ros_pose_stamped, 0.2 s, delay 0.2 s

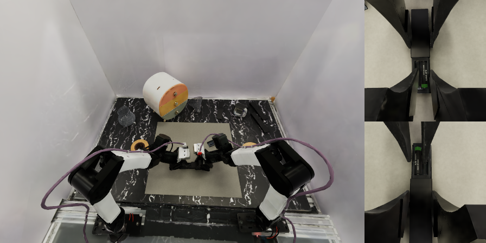R 260 -44 26, 0 87 -50, 100 1 1, 34. L 253 11 43, 0 -86 -51, -100 1 -2, 16. Camera -81 8 817, 62 2 -78, -1 -100 -3
right_pose: {position: {x: 0.2603, y: -0.0441, z: 0.0255}, orientation: {x: -0.609, y: -0.616, z: -0.357, w: 0.351}}
right_gripper: {position: 0.0339}
left_pose: {position: {x: 0.2528, y: 0.0114, z: 0.0433}, orientation: {x: 0.608, y: -0.622, z: 0.352, w: 0.346}}
left_gripper: {position: 0.0158}

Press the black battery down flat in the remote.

right_pose: {position: {x: 0.2590, y: -0.0451, z: 0.0237}, orientation: {x: -0.613, y: -0.612, z: -0.354, w: 0.353}}
right_gripper: {position: 0.0175}
left_pose: {position: {x: 0.2554, y: 0.0134, z: 0.0522}, orientation: {x: 0.604, y: -0.621, z: 0.365, w: 0.342}}
